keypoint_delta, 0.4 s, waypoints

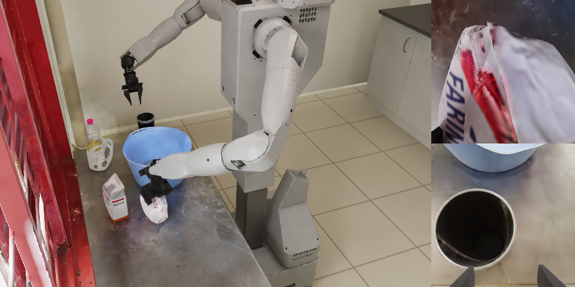R -399 1079 1937, 22 75 -63, -94 0 -33, 44. L -248 1204 1357, -20 94 28, 77 -3 63, 72. Base. Head 0 61. Camera 1307, 0 56 83, 100 0 0

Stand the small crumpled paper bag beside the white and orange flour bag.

R499500500505500502497500499 L487518498467499476529497529 B500500500
